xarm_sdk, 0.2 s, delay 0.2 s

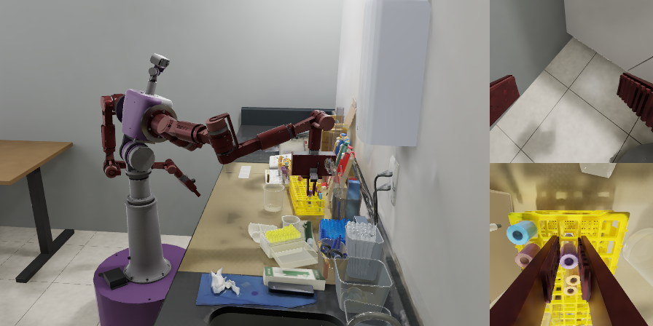R 380 -827 87, -1 2 -100, -83 55 2, 15. L 514 405 -398, 58 1 -81, -2 -100 -2, 92. Base. Head -42 33. Camera -690 -1942 762, 53 78 -34, 83 -56 0
right.set_servo_cartesian([380.3, -826.5, 87.2, 178.8, 0.4, -123.5])
right.set_gripper_position(137)
left.set_servo_cartesian([514.3, 404.7, -397.8, -178.3, -35.5, -2.3])
left.set_gripper_position(850)
base.move(0.0, 0.0, 0.0)
head.move(-41.9, 33.0)

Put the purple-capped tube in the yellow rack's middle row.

right.set_servo_cartesian([379.7, -826.2, 80.6, 178.7, 0.4, -123.5])
right.set_gripper_position(252)
left.set_servo_cartesian([514.3, 404.7, -397.7, -178.3, -35.5, -2.3])
head.move(-41.8, 32.9)
